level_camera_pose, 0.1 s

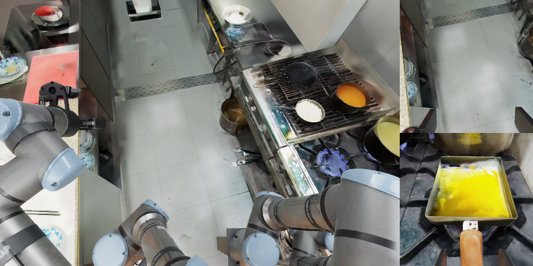R 662 921 32, 70 69 16, 23 0 -97, 60. L -348 582 325, 1 89 46, 100 -2 2, 87. Camera 1006, 2 89 46, 100 -2 0
R665730258570569516523500403060 L413646331501589546600498502087

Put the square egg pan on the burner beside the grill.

R671741259571568517523500403061
